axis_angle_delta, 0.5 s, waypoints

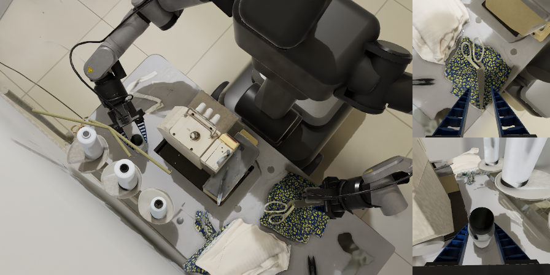R 423 -234 88, 30 79 -53, 94 -35 0, 45. L 206 325 115, 29 -31 -90, -73 -68 0, 39. Camera 533 153 1410, -20 -17 -97, -64 77 0

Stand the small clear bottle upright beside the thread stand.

right position: -1.2 -3.9 -0.6; rotation: 0.02 0.03 -1.00 6.7; gripper: 3.4
left position: 0.0 0.0 0.0; gripper: 4.0
